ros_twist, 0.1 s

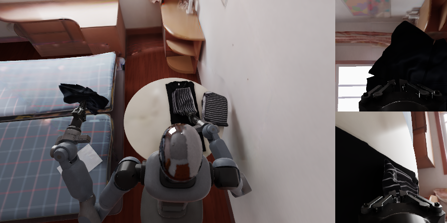R 525 -92 74, 75 46 -47, 49 7 87, 7. L 383 510 441, 100 -3 -3, -4 -2 -100, 10. Camera -128 34 1257, 48 1 -88, 2 -100 0

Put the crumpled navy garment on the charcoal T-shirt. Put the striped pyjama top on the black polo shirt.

right_twist: {linear: {x: -0.073, y: -0.009, z: -0.164}, angular: {x: -0.08, y: 0.37, z: 0.05}}
right_gripper: {position: 0.000}
left_twist: {linear: {x: 0.000, y: 0.000, z: 0.000}, angular: {x: 0.00, y: 0.00, z: 0.00}}
left_gripper: {position: 0.000}
